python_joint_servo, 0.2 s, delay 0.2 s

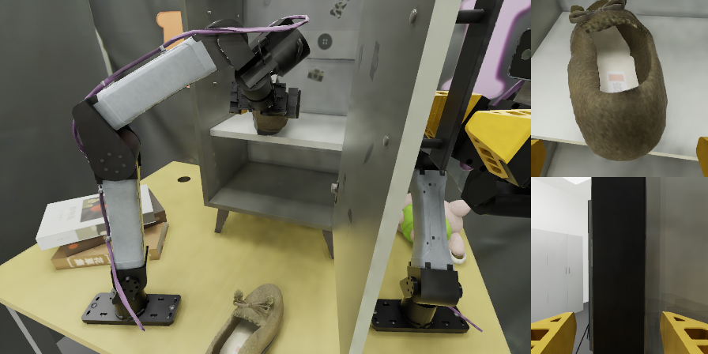R joints 175 48 47 55 61 -51, -167 -151 498, -21 89 40, 97 22 1, 49. L joints -72 97 124 -80 -51 -45, 228 16 405, 85 -12 -51, -15 -99 -2, 93. Camera -407 3 561, 89 2 -46, 3 -100 0
right.servo_j([3.050, 0.835, 0.820, 0.960, 1.056, -0.885])
right.gripper.move(0.049)
left.servo_j([-1.255, 1.693, 2.167, -1.405, -0.884, -0.782])
left.gripper.move(0.093)

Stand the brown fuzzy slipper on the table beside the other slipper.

right.gripper.move(0.050)
left.servo_j([-1.262, 1.708, 2.182, -1.393, -0.923, -0.793])
